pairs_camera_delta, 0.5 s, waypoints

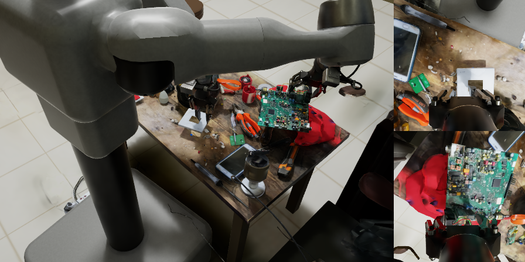R 345 -120 1230, -15 39 91, -98 -20 -8, 74. L 23 -36 1256, 6 64 77, -90 -29 31, 27. Camera 947, 0 -68 -73

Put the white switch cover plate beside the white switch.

R: position x=-82 y=+27 z=-12 rotation rx=-0.3 ry=-0.8 rz=-1.2 grip=-41 | L: position x=-151 y=-38 z=+40 rotation rx=-0.2 ry=+13.5 rz=+15.1 grip=-27
